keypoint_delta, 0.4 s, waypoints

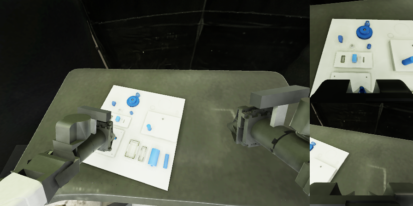R 222 384 141, -11 62 78, 99 -1 15, 30. L -195 490 145, 17 73 66, 97 -1 -25, 9. Camera 543, -5 86 52, 100 5 0

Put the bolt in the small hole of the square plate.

R500500500504500501496500499 L499506499491499504508499499
